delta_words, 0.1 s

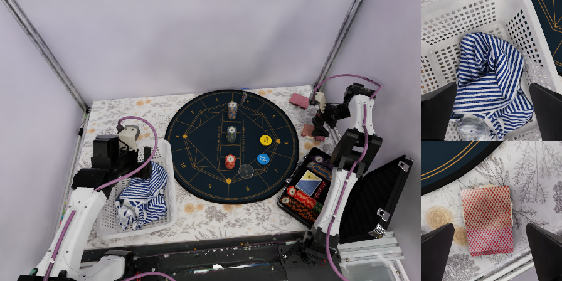R 432 874 628, -55 79 29, 45 -1 89, 87. L -265 745 384, 16 71 69, 98 -3 -19, 88. Camera 930, -2 84 54, 100 2 0

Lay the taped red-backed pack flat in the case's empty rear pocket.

R left 2 up 1 tipaway 0 open 1 L right 0 tipaway 0 open 1
